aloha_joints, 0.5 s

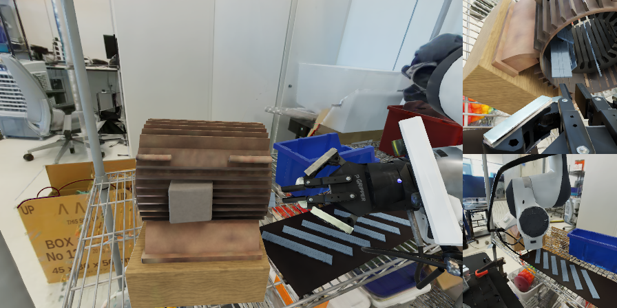R joints -11 29 19 -135 119 128 -39, 540 232 154, 48 80 -36, 69 -9 72, 15. Camera 267 423 365, 87 -27 -42, -26 -96 7
[-0.198, 0.509, 0.328, -2.354, 2.084, 2.234, -0.686, 0.17]

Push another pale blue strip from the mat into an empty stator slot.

[-0.125, 0.559, 0.361, -2.281, 2.177, 2.281, -0.678, 0.16]
